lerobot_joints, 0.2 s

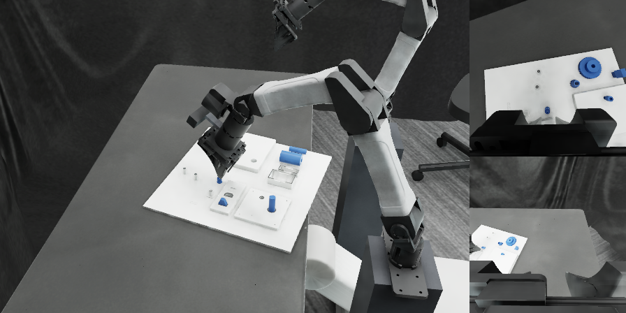R joints -28 75 76 -47 -22 -19, 318 -360 228, 74 4 -67, 2 -100 -4, 74. L joints -26 119 92 -34 0 0, 426 46 46, 43 -21 -88, -44 -90 0, 30. Camera 287 999 829, 9 -79 -61, -99 -12 0
{"right_j1.pos": -27.9, "right_j2.pos": 75.4, "right_j3.pos": 75.9, "right_j4.pos": -46.7, "right_j5.pos": -22.4, "right_j6.pos": -19.1, "right_grip.pos": 100, "left_j1.pos": -25.6, "left_j2.pos": 119.4, "left_j3.pos": 92.1, "left_j4.pos": -34.2, "left_j5.pos": 0.3, "left_j6.pos": 0.1, "left_grip.pos": 41}

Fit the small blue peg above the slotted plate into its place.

{"right_j1.pos": -27.9, "right_j2.pos": 75.4, "right_j3.pos": 75.9, "right_j4.pos": -46.7, "right_j5.pos": -22.4, "right_j6.pos": -19.1, "right_grip.pos": 100, "left_j1.pos": -25.2, "left_j2.pos": 120.4, "left_j3.pos": 93.3, "left_j4.pos": -34.4, "left_j5.pos": 0.4, "left_j6.pos": 0.0, "left_grip.pos": 37}
